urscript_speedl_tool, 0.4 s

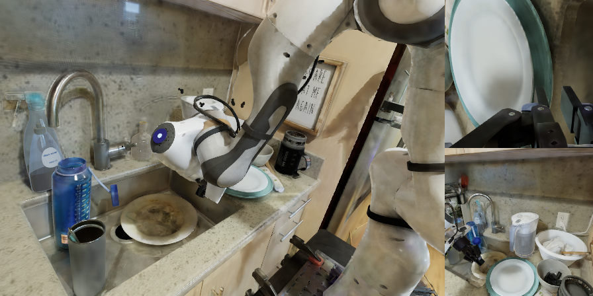R 65 428 685, 46 65 61, -36 76 -54, 18. Camera 652, 7 40 91, 99 -17 0

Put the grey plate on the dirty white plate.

speedl(in_tool([0.025, -0.026, 0.043, 0.36, -0.35, -0.17]), a=5)
rq_move(204)
